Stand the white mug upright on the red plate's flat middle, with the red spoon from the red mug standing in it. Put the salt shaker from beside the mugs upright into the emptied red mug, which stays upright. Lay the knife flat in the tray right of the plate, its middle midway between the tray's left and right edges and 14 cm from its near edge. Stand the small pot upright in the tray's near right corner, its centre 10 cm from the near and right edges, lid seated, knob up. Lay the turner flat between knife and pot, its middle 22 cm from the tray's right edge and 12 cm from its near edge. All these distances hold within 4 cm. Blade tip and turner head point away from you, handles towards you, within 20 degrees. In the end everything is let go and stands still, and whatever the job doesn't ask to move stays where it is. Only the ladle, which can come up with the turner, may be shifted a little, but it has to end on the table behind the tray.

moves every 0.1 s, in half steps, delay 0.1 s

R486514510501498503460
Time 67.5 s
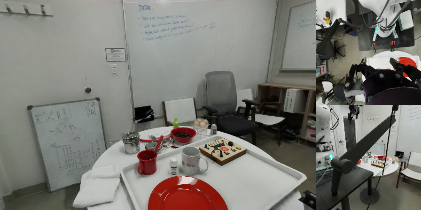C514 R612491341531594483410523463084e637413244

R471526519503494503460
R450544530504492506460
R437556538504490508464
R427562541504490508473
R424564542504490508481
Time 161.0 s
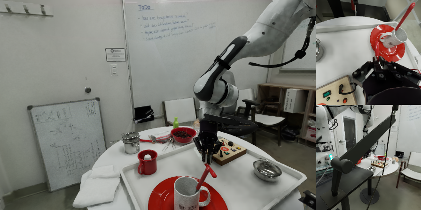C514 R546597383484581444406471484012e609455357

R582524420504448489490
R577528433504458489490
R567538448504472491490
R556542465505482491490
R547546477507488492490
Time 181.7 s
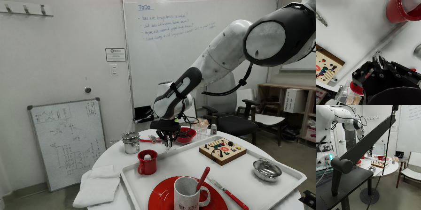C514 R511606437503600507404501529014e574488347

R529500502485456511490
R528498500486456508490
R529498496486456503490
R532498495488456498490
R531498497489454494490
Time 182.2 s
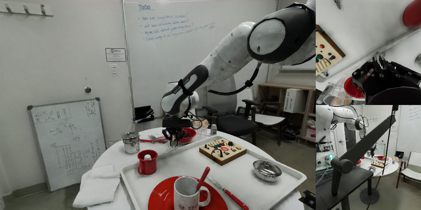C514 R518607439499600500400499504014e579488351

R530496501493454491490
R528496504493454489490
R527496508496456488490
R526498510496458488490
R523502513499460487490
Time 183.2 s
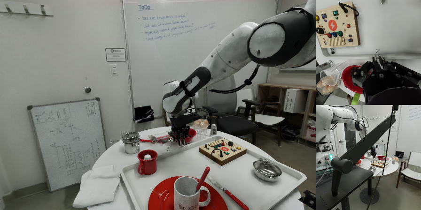C514 R529606440519598501411517459014e579490351

R510502512510468474490
R510502514512468473490
R508502514513470471490
R507502511516470470490
R504502508510478478490
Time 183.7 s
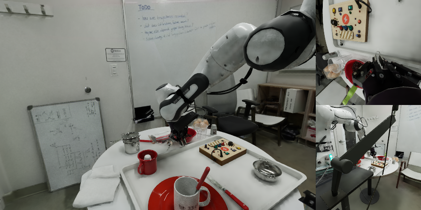C514 R532606442534593513423535446014e575491348

R500504506507486488490
R500504504502494494490
R504504506
R504504506
R501504503
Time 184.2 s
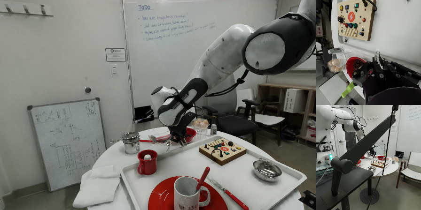C514 R532606442539590519430543443014e573492346

R499504502
R497504501
R497502501
hold
hold
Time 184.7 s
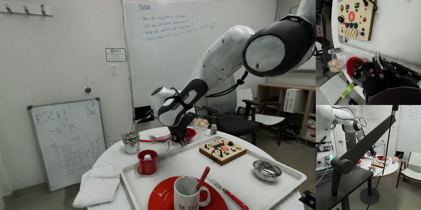C514 R532606443539590519430543443014e573492346

hold
hold
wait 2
R502494488495502507490
R505486476491504512490
R505478463487506518490
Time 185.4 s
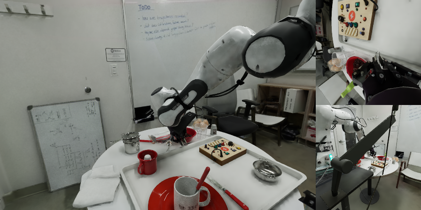C514 R532606443539590519431543442014e573492346

R506470451485508524490
R503460435482512530490
R502456426484512532490
R502456420484512532490
R503460424486510527490
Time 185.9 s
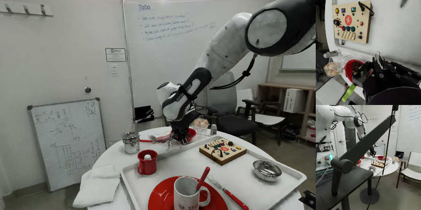C514 R532603439530595513424532443014e575481348

R503464429487510523490
R503468435490508520490
R500472442492508521490
R501474447493506519490
R501474451494508517490
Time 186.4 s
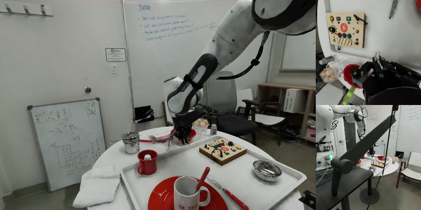C514 R533600432521597507420522445014e579469349

R502474454494508517490
R502474456496508518490
R500476461496506516490
R501478468497504514490
R500480472496504511490
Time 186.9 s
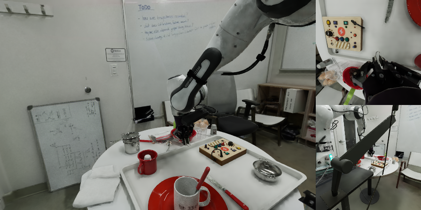C514 R533598428517599505417516446014e581464349

R498482476496504509490
R498484478496504509490
R498486478499504508490
R502488477498502506490
R507496475
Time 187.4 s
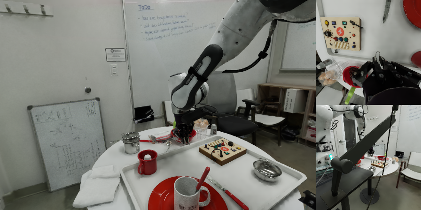C514 R532596428513599505416514447014e582461349

R511506476
R509512482
R505512491
R501508498
R499504504
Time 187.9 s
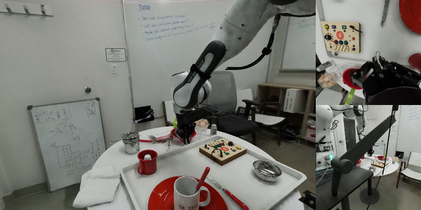C514 R533595424512599503416512447014e583458349

R497502507
R497502507
R497502507
R497502507
R497502507
R498502506
R499504504
R499504502
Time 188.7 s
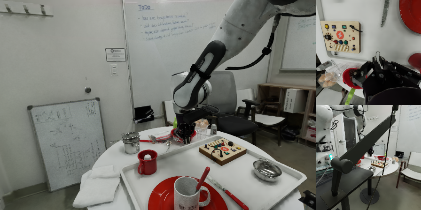C514 R533595425512599503416512447014e583458349

R499506502
R499506502
R511496481501502503490
R524488458502502505490
R541476436504502508490
R558464415504504508490
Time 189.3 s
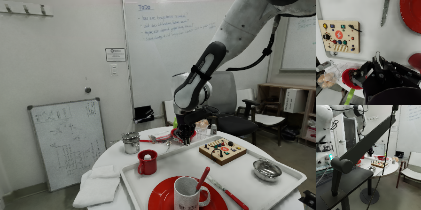C514 R533597424510599504416511447014e583457348

R566450405504506508490
R575444398506506507490
R580444395506506507490
R583446392506506507490
R589452395506506507490
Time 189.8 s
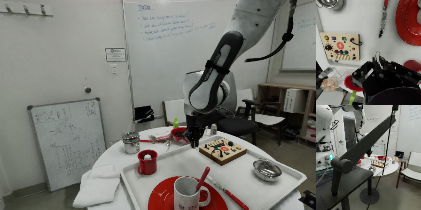C514 R541594411504600506415507448014e588446345

R592456398506506507490
R591458400506506507490
R592462404508506507490
R591464406508506507490
R590466408506506507490
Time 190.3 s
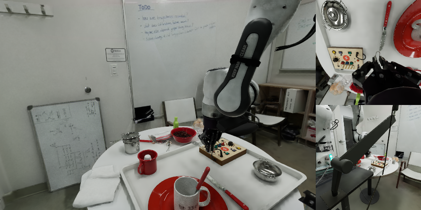C514 R554591397499600509413504450014e593435340

R588468407506506507490
R586470408506504507490
R585470410506504507490
R580486413506504507490
R574500417505504508490
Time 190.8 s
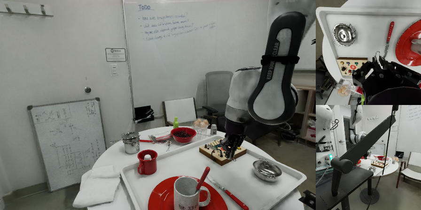C514 R570591385496599512412502452014e595430337

R568510421505504508490
R556536438504502506490
R544560452
R532574467
R519562477
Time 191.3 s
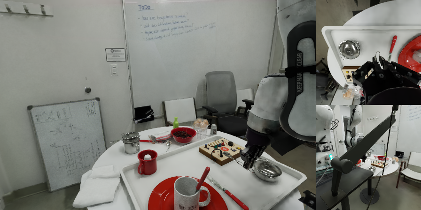C514 R581596374493599515411500454014e593434340

R514558490
R509550499
R507544503
R507538503e492544522
R506532500e496536518
